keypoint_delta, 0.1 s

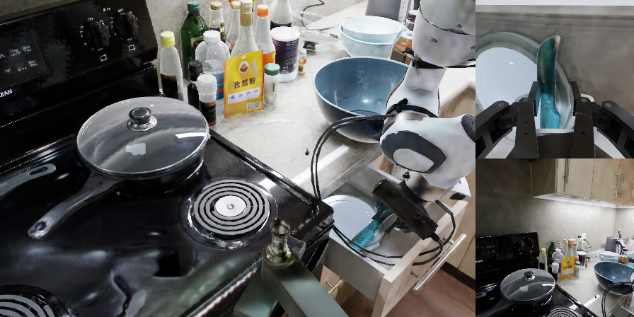R 342 773 720, -22 94 25, 67 33 -66, 38. Camera 667, 0 63 78, 100 0 0

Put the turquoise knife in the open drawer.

R501452498502503497507502488
